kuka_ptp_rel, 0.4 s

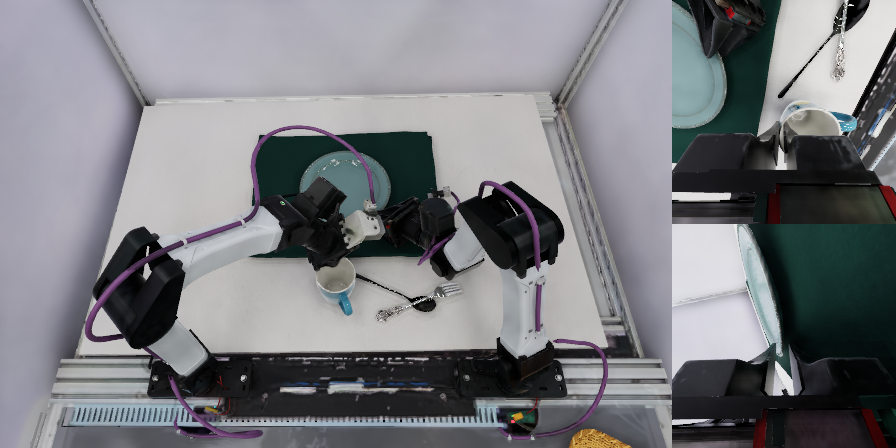R joints 25 119 34 60 -13 83, 362 -49 26, 70 59 -41, -31 -26 -91, 22. L joints -45 92 61 -32 14 27, 227 38 88, 11 -48 -87, -97 -25 1, 6. Camera -168 6 957, 48 3 -87, 0 -100 -3

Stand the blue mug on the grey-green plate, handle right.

R: PTP_REL {A1 -3.69, A2 -11.49, A3 -9.44, A4 -4.70, A5 -8.95, A6 -10.17}
R: GRIP(22.6)
L: PTP_REL {A1 2.24, A2 1.31, A3 10.21, A4 -8.31, A5 -2.31, A6 -4.54}
L: GRIP(0.0)
